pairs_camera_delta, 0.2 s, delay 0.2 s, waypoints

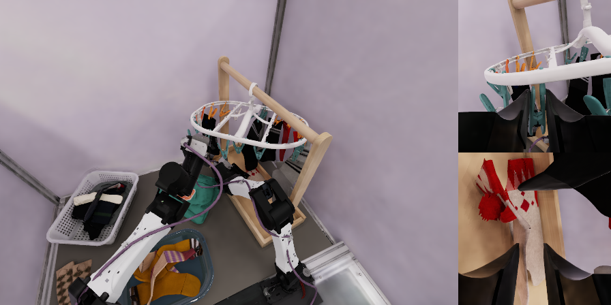R 80 120 1021, 43 -25 87, 61 -62 -48, 26. L -73 -47 653, 32 -87 37, 94 33 -3, 17. Camera 916, 0 -68 -73

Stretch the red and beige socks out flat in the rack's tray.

R: position x=+6 y=+9 z=+6 rotation rx=-0.6 ry=+1.6 rz=-0.8 grip=-1 | L: position x=+0 y=+0 z=+0 rotation rx=-0.1 ry=+0.3 rz=+0.1 grip=-5
